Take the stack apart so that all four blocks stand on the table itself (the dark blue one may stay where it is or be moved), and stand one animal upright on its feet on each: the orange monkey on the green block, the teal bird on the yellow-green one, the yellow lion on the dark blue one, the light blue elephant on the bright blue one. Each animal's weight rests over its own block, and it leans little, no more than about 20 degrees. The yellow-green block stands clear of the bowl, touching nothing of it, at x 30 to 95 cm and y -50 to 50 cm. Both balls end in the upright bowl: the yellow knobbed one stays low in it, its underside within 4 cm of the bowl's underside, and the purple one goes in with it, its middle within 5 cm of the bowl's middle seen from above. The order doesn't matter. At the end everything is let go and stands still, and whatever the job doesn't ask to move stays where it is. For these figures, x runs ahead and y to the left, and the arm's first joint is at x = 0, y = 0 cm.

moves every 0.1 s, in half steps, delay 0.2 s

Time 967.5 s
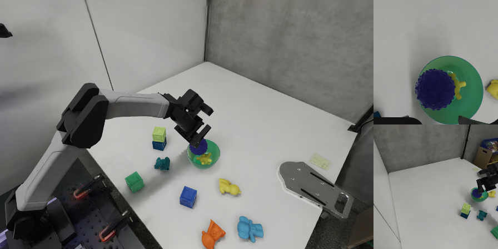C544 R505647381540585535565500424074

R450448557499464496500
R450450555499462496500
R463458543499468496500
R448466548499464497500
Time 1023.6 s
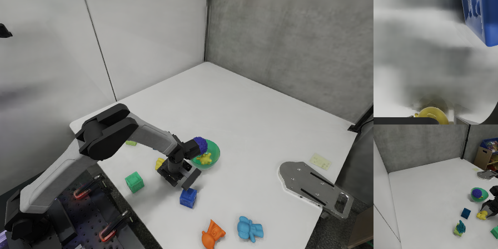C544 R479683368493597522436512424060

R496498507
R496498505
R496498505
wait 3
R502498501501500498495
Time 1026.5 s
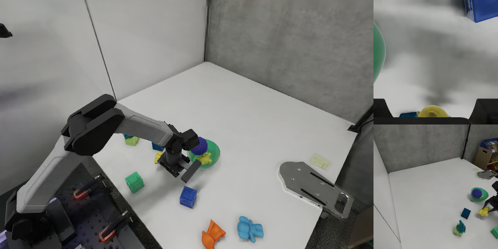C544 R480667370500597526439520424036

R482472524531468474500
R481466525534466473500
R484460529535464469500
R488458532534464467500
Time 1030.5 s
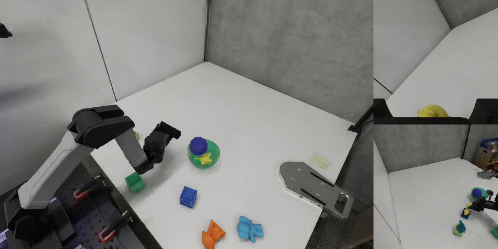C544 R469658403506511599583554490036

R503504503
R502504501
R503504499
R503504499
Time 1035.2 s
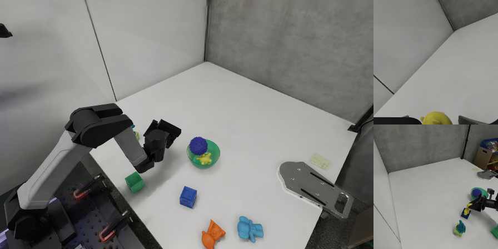C544 R470652403505508600585551492074

R506488456492498506500
R519494449490508505500
R536488449491516501500
R557492443490526499495
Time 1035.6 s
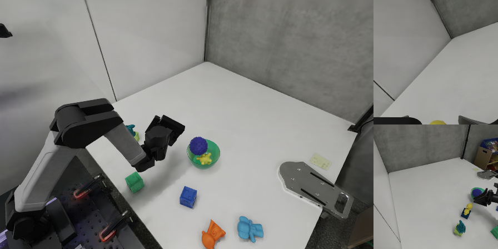C544 R475644396508508599585551489074

R570502439487536500495
R560510450490532499495
R561514448488534498493
R563518443485536501495
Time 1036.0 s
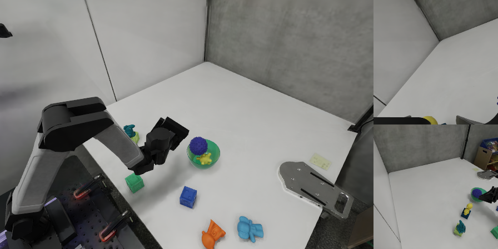C544 R482641388521512597583551476068

R558516445485532501500
R570510447486534498496
R578508448487534496495
R577508449487534496500
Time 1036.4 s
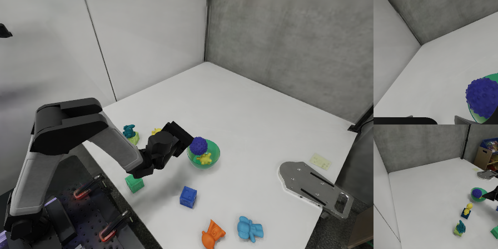C544 R490642381536519591577550459061

R582516447487534496500
R586520448484534497500
R586526448484534499500
R584538443481534500500
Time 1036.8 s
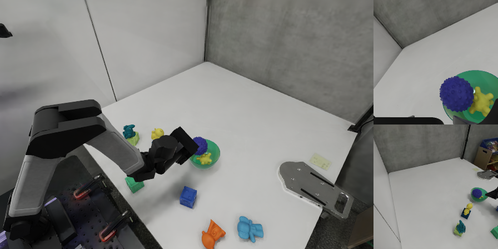C544 R499645373550526583568547444057

R583548439480534502500
R580562436479532506500
R579568433477534507500
R577570431477534507500
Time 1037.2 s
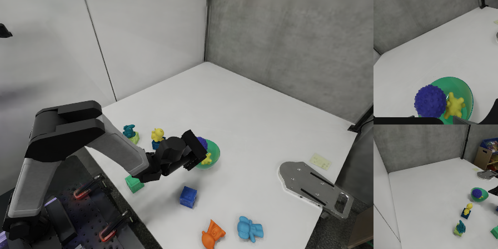C544 R512646364565532570557541429057

R575560432477532505500
R576556428477532505500
R573558425477532505500
R571560424477532505500
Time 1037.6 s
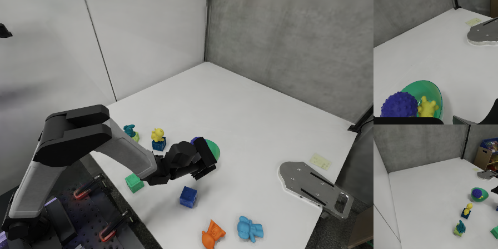C544 R521651356573539557545536418057

R566562420477532507500
R563564417474532508500
R560562419476530509500
R557560415474530508500
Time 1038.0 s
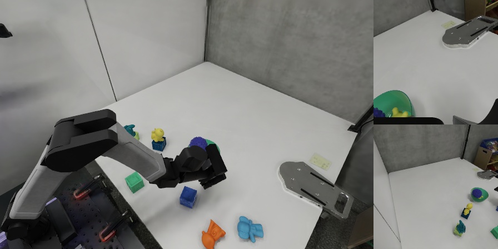C544 R531655346580544541531528409057

R554560412474532508500
R549560413474530508500
R544562409474530510500
R540562404473530512500
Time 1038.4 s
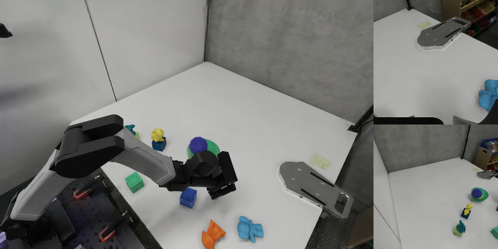C544 R540658335584550523516519403057

R536560409475530511500
R533558412475528511500
R528556421477524512500
R524556432479520512500
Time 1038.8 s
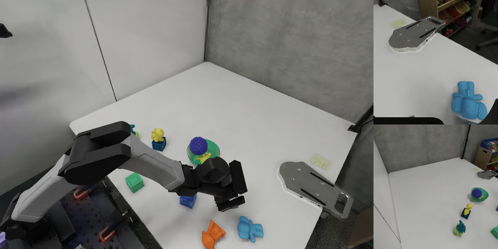C544 R546661322584554505501508400057

R520554439482516511500
R512550458487510508500
R511552468489508507500
R511556474491506510500
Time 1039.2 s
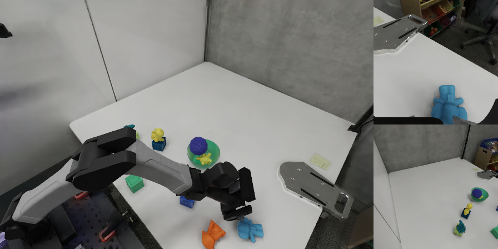C544 R550663314583555492491500400057

R512558477492504510500
R510558476492502510500
R510558476495502509500
R510558476495504509500
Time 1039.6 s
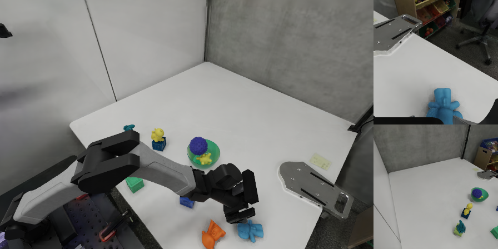C544 R553664312583555489488497401057

R509558478494504511500
R504556480494502511500
R501552484495502509500
R497550484496500507500
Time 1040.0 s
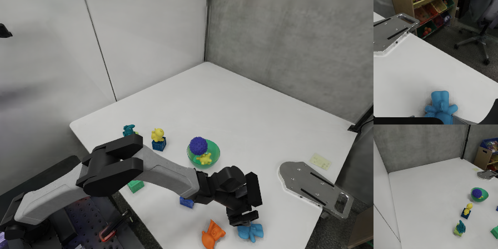C544 R555666310582556487487496401057

R497548484496500507500
R494550485495500509500
R496550486497500510500
R495544488498502508500
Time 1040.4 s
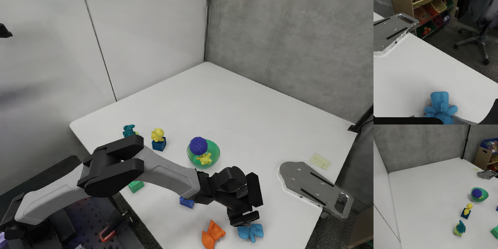C544 R556667310582556487487496401057

R494528492
R499510497
R504496501
R504494501
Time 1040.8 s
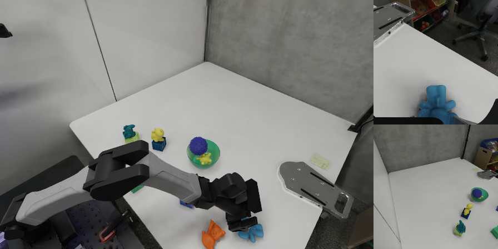C544 R554673308580559486487494401057

R501498503
hold
hold
R518512497
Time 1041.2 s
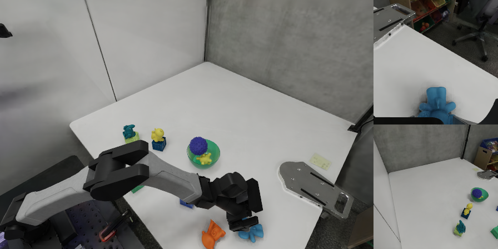C544 R555672308580558486487494401057

R536520493500498500500
R545530490
R540534488502496501500
R528528490
R523522495
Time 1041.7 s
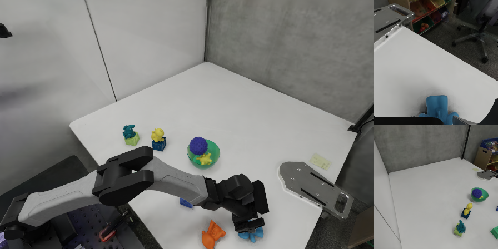C544 R561675307580558485486493401057

R521516500
R520514502
R516516503
R508514501
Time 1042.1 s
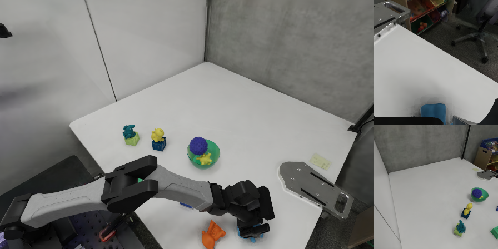C544 R565678305580558484486493401057

R506514500502498501500
R509514499
R511516497
R509516497
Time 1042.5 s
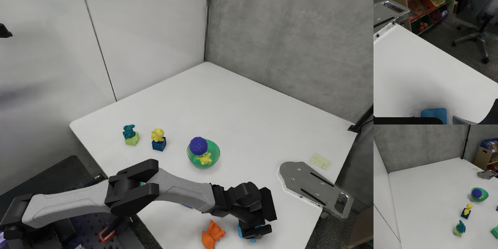C544 R567680305580558485486493401057

R505512497
R503508499
R501504503
R501504503
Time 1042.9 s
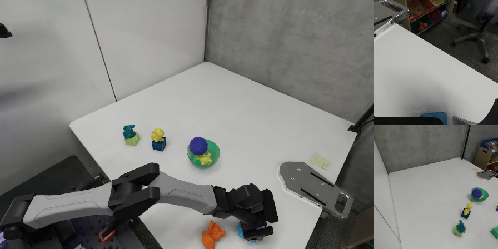C544 R568682304580558484486493401057

R499504504
R499504504
R499506502
R499504502
R500504500
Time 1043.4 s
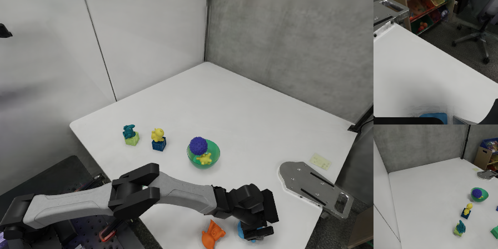C544 R568682304580558485486494401057

hold
hold
hold
hold
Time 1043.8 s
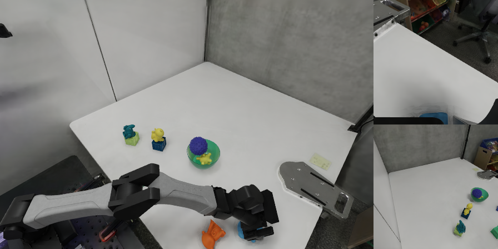C544 R568682304580558486487494401057

hold
R500498500498502499495
R500498500498502499495
R500498500498502499489
R501498503500500500489
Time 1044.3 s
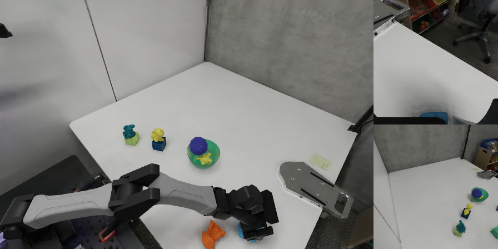C544 R568683304580558486487494401052

R501498503500500500489
R501498503500500500489
R499498502500500500495
R500498500500500500489
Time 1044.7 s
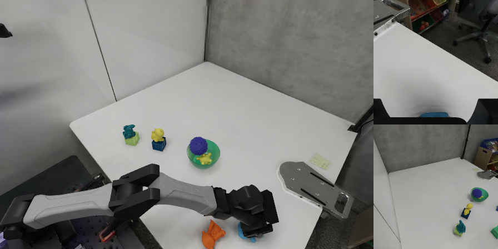C544 R568683304580558486487494401038

R499500502500500500495
R499500502500500500495
R499498502500500500495
R500500500500500500505
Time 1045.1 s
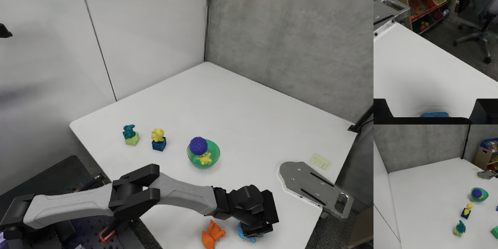C544 R568682304580558486487494401035

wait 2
R504456501499500497500
R508412502500500494500
R504380506506502494500
R505348510513506492500
R515358511514506488500
R504380520523506493500
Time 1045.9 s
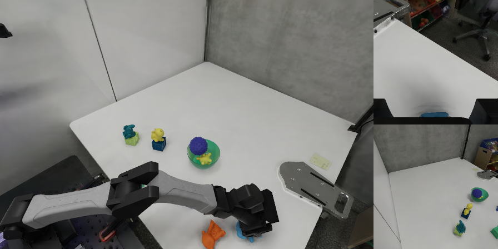C544 R566680304578561486487494401035

R481416527531508502500
R459446535541512511500
R452456539548514515500
R452454543550516514500
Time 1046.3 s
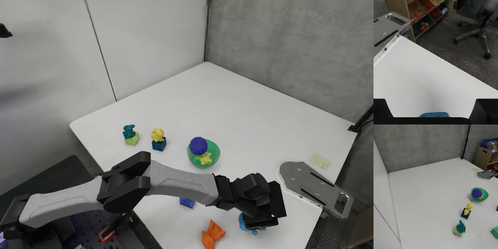C544 R565667306577563487483502402035

R456448545553520511500
R457446543553522511500
R457448543553524513500
R455452540549526516500
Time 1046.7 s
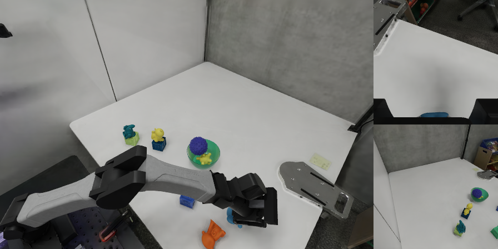C544 R555669311566575495473518406035

R452456537549528518500
R453456533547528517500
R453454533547530517500
R454452531546532519500
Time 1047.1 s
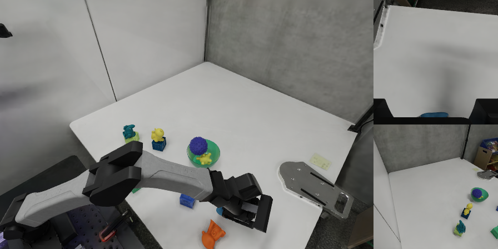C544 R546670317556583504458532415035

R453450529544534519500
R453450529544534521500
R453450529541534522500
R455450528541536524500
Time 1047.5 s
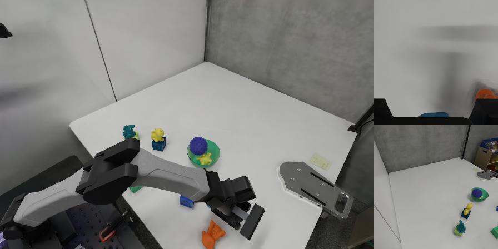C544 R536670322543589513439539431035

R456450526539536523500
R457448524539538523500
R455448523536538524500
R455446521536538526500
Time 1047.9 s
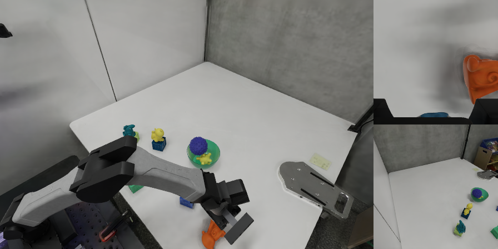C544 R528670325533592519425538446035

R457446522533538528500
R460446521533540528500
R460446519531540527500
R460446519529540528500
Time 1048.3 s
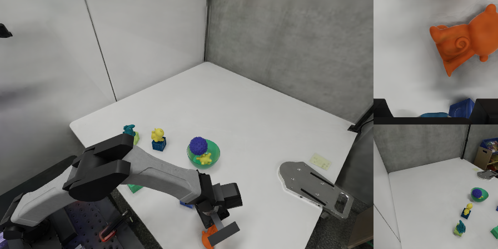C544 R520669328521594527411530465035

R460446519528540530500
R461446517526540530500
R462446515526542530500
R465450512524540529500
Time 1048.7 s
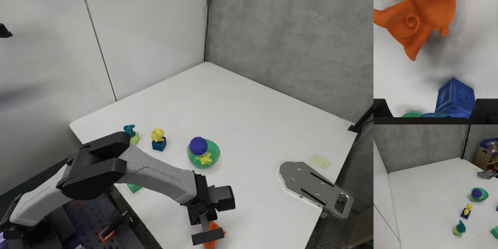C544 R512667331509594534402515485035

R467454510522538528500
R477472507518530523500
R486486504512522514500
R493494502510516509500
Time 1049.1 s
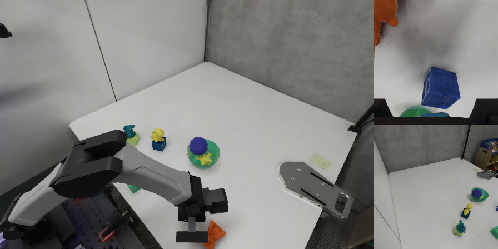C544 R506666333501591541400499503035

R489502501508512509500
R490506499508510507500
R490508499506508506500
R490514497504506506500
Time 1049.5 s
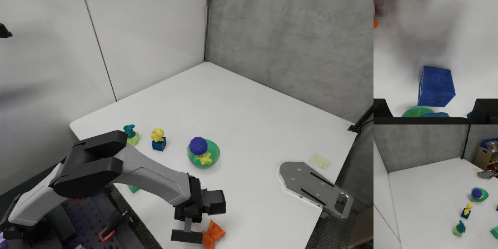C544 R505666333499590543401494509035

R492518498504504506500
R492524498505504504500
R494524498505504504500
R495514496503504503500
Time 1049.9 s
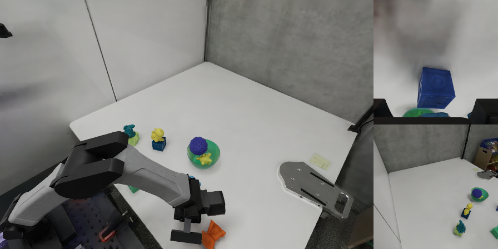C544 R504667333498590544401494509035

R492508498503504503500
R495504496503504503500
R495504496503504503500
R495504496503504503500
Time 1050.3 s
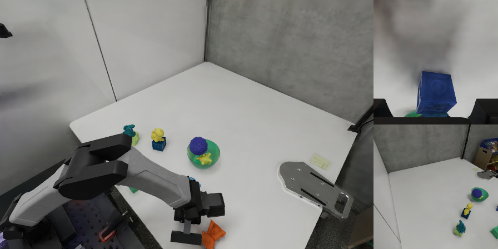C544 R504669333498590544401493510035

R495504496503504503500
R492504498503504503500
R492504499
R494502500
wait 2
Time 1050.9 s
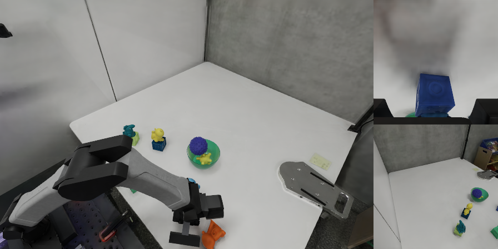C544 R504670333498589545401492511035

hold
R500500500501500498539
R500500500501500498539
R500498500500500500526
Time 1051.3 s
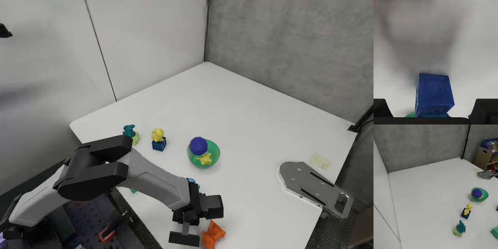C544 R504670333498589545401492511041

R501498498500500500505
hold
hold
hold
